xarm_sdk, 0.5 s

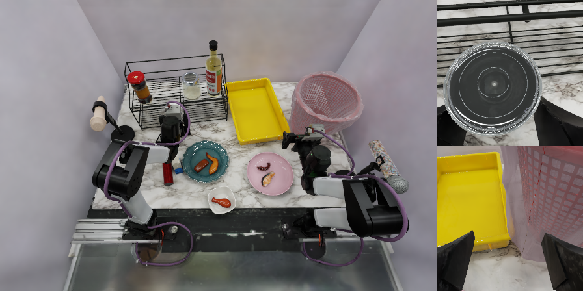R 358 -285 128, 100 3 -3, 3 -100 -1, 88. L 448 225 74, 94 4 -34, 4 -100 1, 69. Camera -113 44 852, 49 -1 -87, -1 -100 0
right.set_servo_cartesian([357.6, -285.4, 128.1, -170.8, -88.0, -7.5])
right.set_gripper_position(850)
left.set_servo_cartesian([447.6, 225.5, 73.9, 179.1, -70.3, 3.2])
left.set_gripper_position(670)

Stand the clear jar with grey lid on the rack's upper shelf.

right.set_servo_cartesian([357.6, -285.3, 128.2, -170.5, -88.1, -7.8])
left.set_servo_cartesian([451.4, 225.5, 78.0, 180.8, -71.1, 1.1])
left.set_gripper_position(667)
